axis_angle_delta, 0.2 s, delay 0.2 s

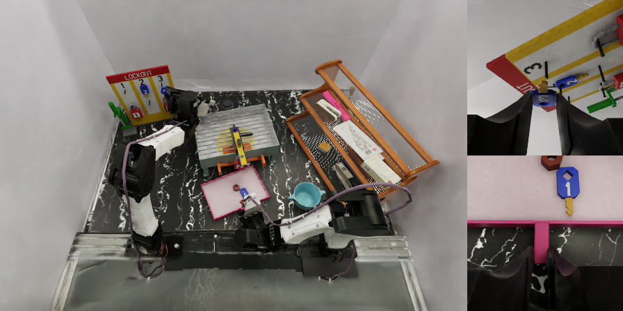R 110 -25 24, 79 34 -51, 40 -92 0, 16. L 524 268 243, 90 38 -19, -32 30 -90, 27. Camera -192 2 962, 51 2 -86, 1 -100 -2

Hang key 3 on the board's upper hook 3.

right position: 0.0 0.0 0.0; gripper: 0.0
left position: 1.2 0.4 -0.3; rotation: 0.00 0.31 0.95 1.6; gripper: 0.0
